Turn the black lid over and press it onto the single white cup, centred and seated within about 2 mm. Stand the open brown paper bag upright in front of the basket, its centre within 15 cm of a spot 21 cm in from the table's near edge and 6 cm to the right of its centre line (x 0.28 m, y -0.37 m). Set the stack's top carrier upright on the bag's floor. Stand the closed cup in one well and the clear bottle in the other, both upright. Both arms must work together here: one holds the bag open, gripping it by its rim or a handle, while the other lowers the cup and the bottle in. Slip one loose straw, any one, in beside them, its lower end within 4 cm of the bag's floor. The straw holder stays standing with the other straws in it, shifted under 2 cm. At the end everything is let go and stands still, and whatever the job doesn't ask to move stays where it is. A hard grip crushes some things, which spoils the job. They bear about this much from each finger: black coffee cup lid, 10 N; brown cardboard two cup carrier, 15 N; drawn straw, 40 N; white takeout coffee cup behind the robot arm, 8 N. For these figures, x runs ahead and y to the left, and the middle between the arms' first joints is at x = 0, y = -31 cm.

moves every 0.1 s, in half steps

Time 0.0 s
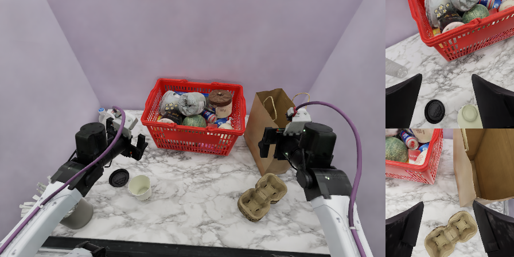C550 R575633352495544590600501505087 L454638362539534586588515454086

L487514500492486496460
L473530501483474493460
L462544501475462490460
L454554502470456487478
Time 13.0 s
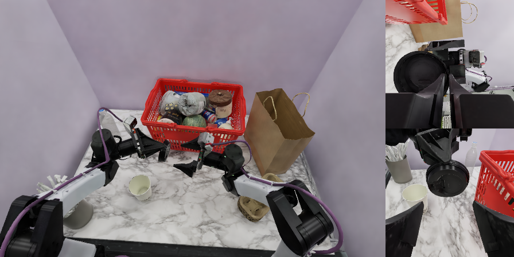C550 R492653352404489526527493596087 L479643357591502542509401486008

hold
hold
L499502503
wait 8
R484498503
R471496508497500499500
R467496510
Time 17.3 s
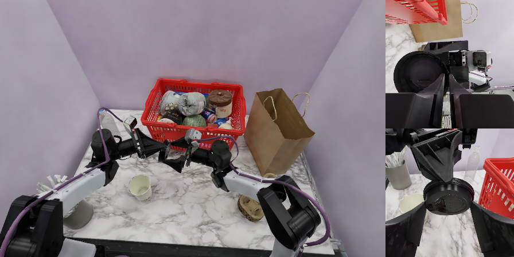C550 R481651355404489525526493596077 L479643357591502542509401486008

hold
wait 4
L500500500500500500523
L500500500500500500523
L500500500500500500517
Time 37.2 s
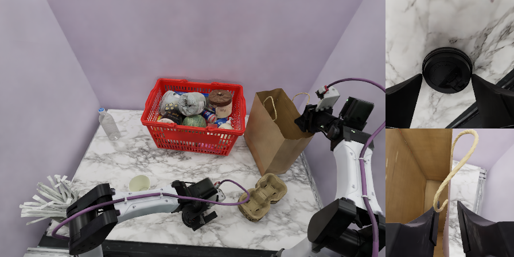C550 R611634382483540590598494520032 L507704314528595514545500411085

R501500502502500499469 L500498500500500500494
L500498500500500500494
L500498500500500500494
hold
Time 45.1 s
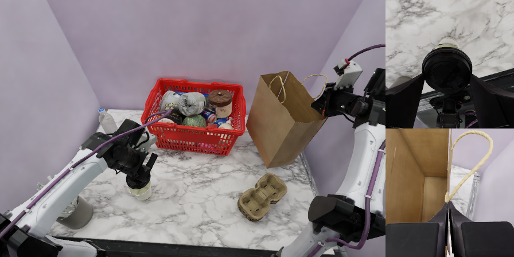C550 R612612379484542589598494520002 L454664338512594531591502459077

R500494500 L489524493
R499492498 L493522492494502500500
R499492498 L493520492494502500500
R499492498 L492520490494502500500
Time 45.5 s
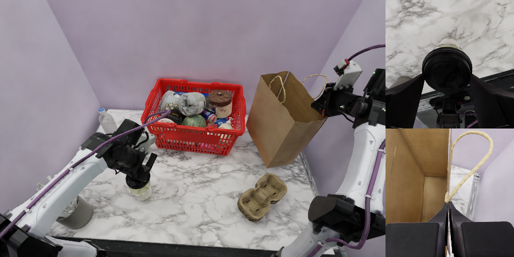C550 R612612379484542589598494520002 L454664338512594531591502459077

R499492496 L492520490494502500500
R499492496 L495518491
R499492496 L498510494
R499492496
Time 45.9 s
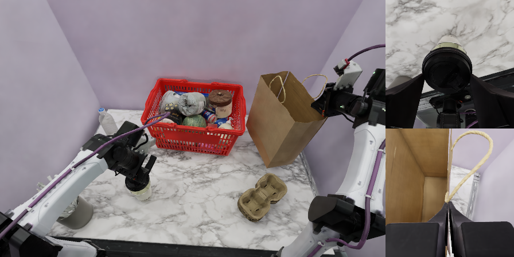C550 R612612379484542589598494520002 L453667337512595529591501458077

R499492498
R497492497
R497494499
R499494498
R499494498
R499494498
R499494498
R499494498
R499494498
R499494498
R499494498
R499496498
hold
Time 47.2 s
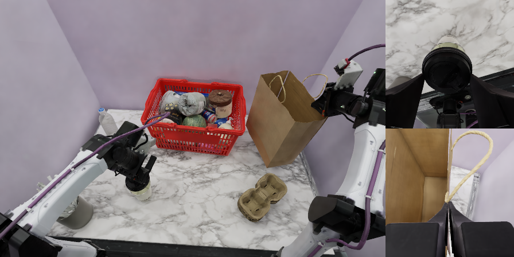C550 R612611379484541590598494520002 L453667337513595529591501458077

hold
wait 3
R499492473496504501499
R497482444494506502499
R494474417493510505499
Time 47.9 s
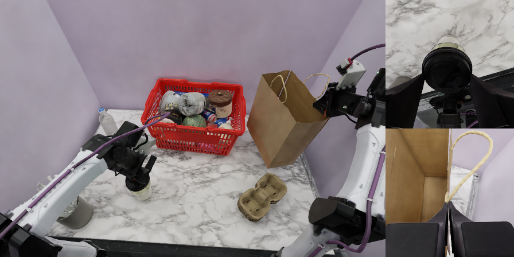C550 R612609376486541590598493519002 L453667337513595529591501458077

R493480428493508505499
R489490427491504505499
R488508430487500507499
R490522425484498510499
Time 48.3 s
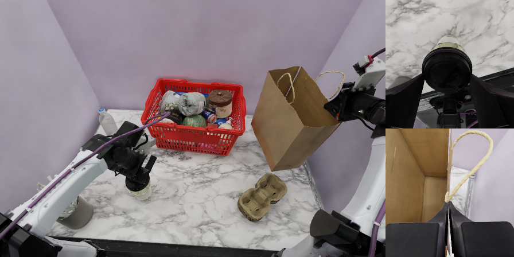C550 R610600363489538592598491515002 L453667337513595529591501458077

R487526415484496508499
R477524411486492507499
R472524408486488507499
R476530438486488509499
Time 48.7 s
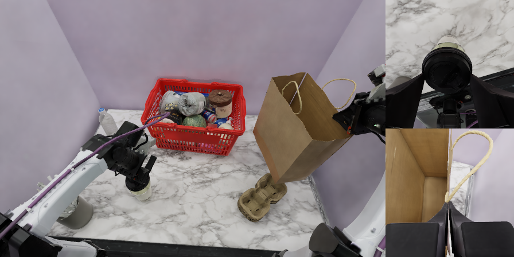C550 R608596349489538592598491516002 L453667337513595529591501458077

R475536441484488510499
R472544440483486512499
R471544425483486512499
R475540441485490512499
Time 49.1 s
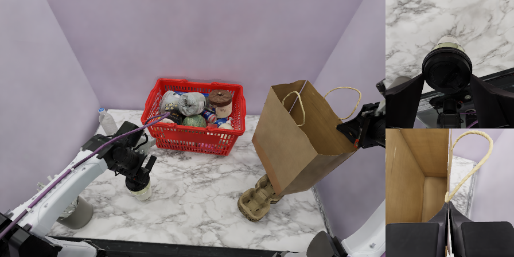C550 R606596338486539591598491519002 L453667337513595529591501458077

R462530441489488510499
R455528440489486510499
R464530447489488512499
R449528452489486512499
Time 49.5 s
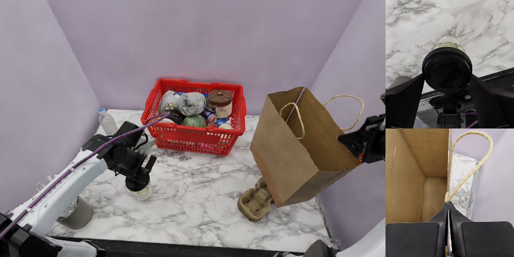C550 R600595329484539591597489521002 L453667337513595529591501458077

R431526461489482512499
R437528472489482512499
R428528481488478513499
R421530492488474513499
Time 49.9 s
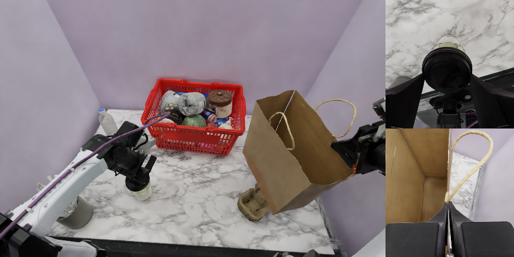C550 R590593323479537590595486528002 L453667337513595529591501458077

R423534500486472514499
R422534500486472514499
R423532504485472512499
R429532508484474510499
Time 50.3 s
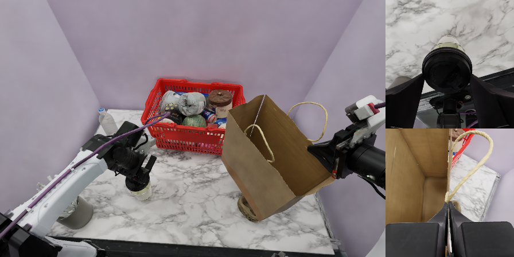C550 R576593320464536586589487543002 L453667337513595529591501458077

R433530513486472507499
R436530516485472505499
R444530522485474505499
R440530521486472503499
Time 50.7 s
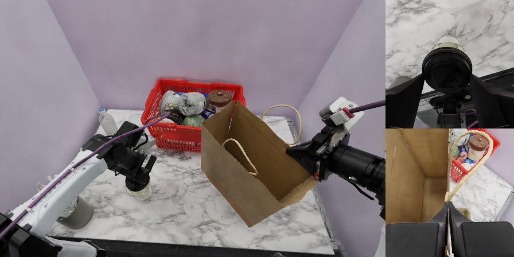C550 R562593318447536577579487560002 L453667337513595529591501458077

R436530523486470503499
R447530523487476500499
R440530523489474500499
R435532525489470500499
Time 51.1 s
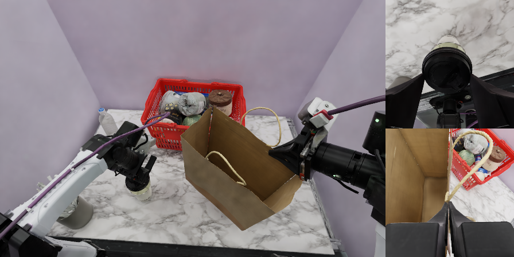C550 R549594317433536565565487575002 L453667337513595529591501458077

R445532526489474498499
R441532530490472497499
R434536534490468497499
R445538537489474498499
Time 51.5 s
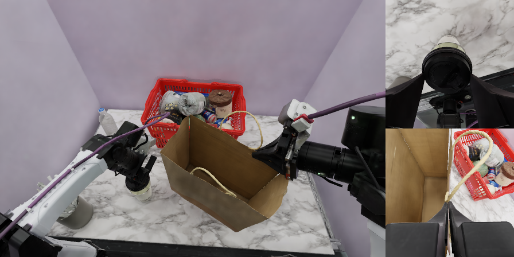C550 R539594316422535552550486585002 L453667337513595529591501458077

R438544541490470497499
R429544544495466498499
R435540538495468498499
R432550548497470497499
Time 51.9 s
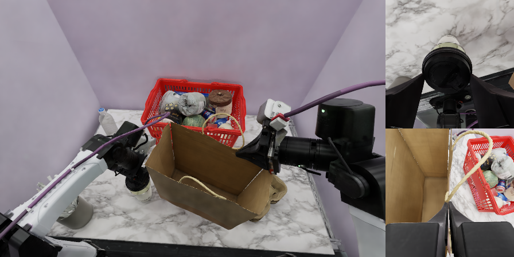C550 R531596318415534540538486592002 L453667337513595529591501458077

R433560558499472498499
R438560552499474498499
R447576555495480498499
R456590554492486496499
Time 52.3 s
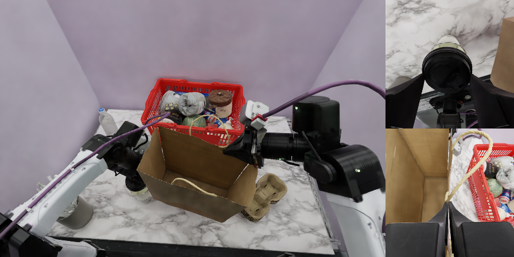C550 R525601322412534533529484594002 L453667337513595529591501458077

R461604550489490493499
R467610537489492493499
R475606526492494494499
R483586517494496496499
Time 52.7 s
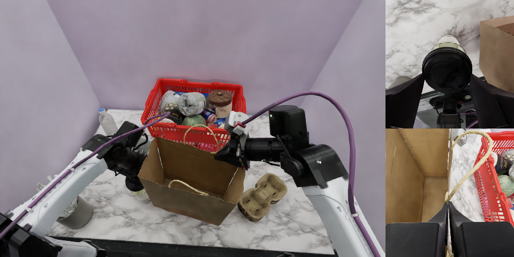C550 R521615327411537528526490596002 L453667337513595529591501458077

R489574510
R490564508499498496499
R489558506
R489560506494498496499
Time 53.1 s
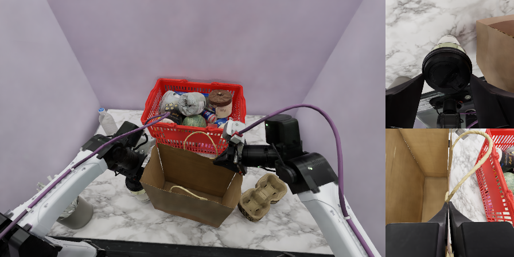C550 R521623327411537528525489596002 L453667337513595529591501458077

R490560508494498496499
R493564505492498494499
R493552505492498494499
R492546503492498494499
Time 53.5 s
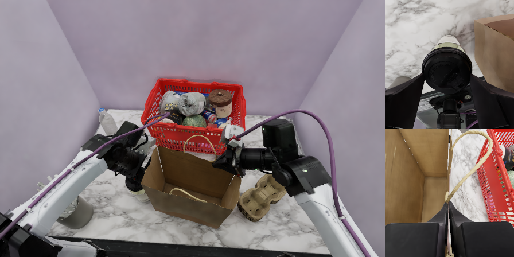C550 R521627327411537527525490596002 L453667337513595529591501458077

R494548502492498494499
R496554499490498495499
R495556498489498493499
R495554498489498493499
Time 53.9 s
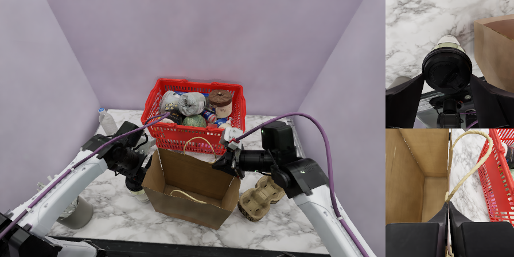C550 R521629327411538527525490596002 L453667337513595529591501458077

R496550499490498495499
R496546499492498494499
R494540500492498494499
R494536500492498494499
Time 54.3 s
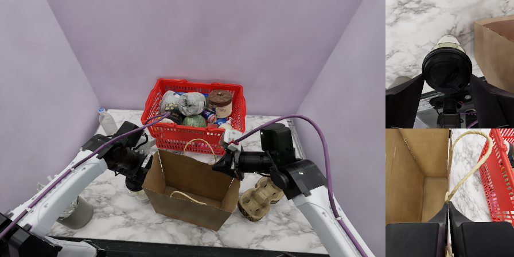C550 R521631327412538527525491596002 L453667337513595529591501458077

R494536500492498494499
R494536500492498494499
R496532501492498494499
R497526503494500496499
